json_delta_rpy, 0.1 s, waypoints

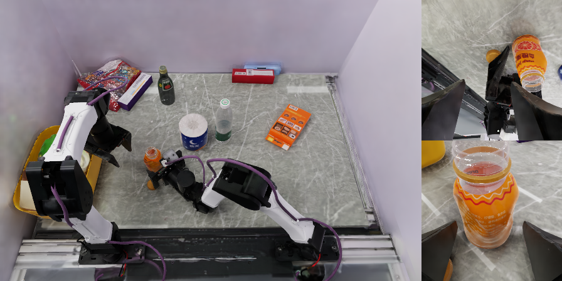R 301 187 28, 72 69 -4, 69 -72 2, 86. L 265 286 154, -1 1 -100, 88 -48 -2, 62. Camera -185 19 961, 53 -2 -85, -2 -100 2

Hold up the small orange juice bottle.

{"right": {"position": {"x": -0.3, "y": 9.1, "z": 8.2}, "rotation": {"roll": 0.8, "pitch": -0.8, "yaw": 1.3}}, "left": {"position": {"x": -0.8, "y": -0.6, "z": 0.3}, "rotation": {"roll": -0.1, "pitch": 0.1, "yaw": 0.1}, "grip": 0.71}}
